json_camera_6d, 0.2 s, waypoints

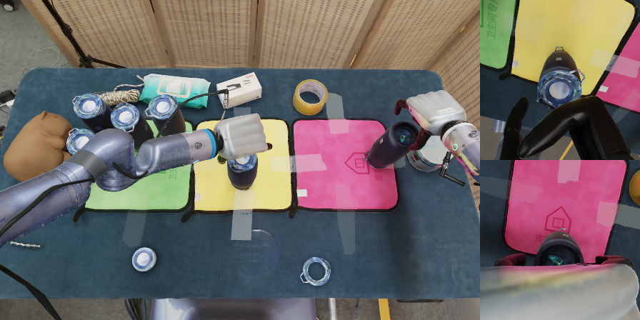R 396 -72 735, -14 37 92, -19 -92 34, 85, tips -11 81 133, -19 151 142, -27 81 91, -40 84 74, -56 80 64. L 6 -17 707, 4 48 88, 94 -31 12, 86, tips 21 76 136, 32 148 144, 34 79 85, 49 83 74, 61 81 59. Camera 865, 0 -35 -94
{"right": {"position": [0.396, -0.072, 0.735], "rotation": [-0.971, 0.125, -0.203, -0.190, -0.919, 0.345], "gripper": 0.085, "thumb": [-0.011, 0.081, 0.133], "index": [-0.019, 0.151, 0.142], "middle": [-0.027, 0.081, 0.091], "ring": [-0.040, 0.084, 0.074], "little": [-0.056, 0.080, 0.064]}, "left": {"position": [0.006, -0.017, 0.707], "rotation": [-0.330, -0.823, 0.462, 0.943, -0.311, 0.120], "gripper": 0.086, "thumb": [0.021, 0.076, 0.136], "index": [0.032, 0.148, 0.144], "middle": [0.034, 0.079, 0.085], "ring": [0.049, 0.083, 0.074], "little": [0.061, 0.081, 0.059]}}

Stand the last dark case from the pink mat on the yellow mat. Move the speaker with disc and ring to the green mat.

{"right": {"position": [0.402, -0.072, 0.736], "rotation": [-0.972, 0.121, -0.199, -0.186, -0.919, 0.347], "gripper": 0.092, "thumb": [-0.011, 0.081, 0.133], "index": [-0.019, 0.151, 0.142], "middle": [-0.027, 0.081, 0.091], "ring": [-0.040, 0.084, 0.074], "little": [-0.056, 0.080, 0.064]}, "left": {"position": [0.006, -0.017, 0.707], "rotation": [-0.330, -0.823, 0.463, 0.943, -0.310, 0.121], "gripper": 0.093, "thumb": [0.021, 0.076, 0.136], "index": [0.033, 0.148, 0.144], "middle": [0.034, 0.079, 0.085], "ring": [0.049, 0.083, 0.074], "little": [0.061, 0.081, 0.059]}}
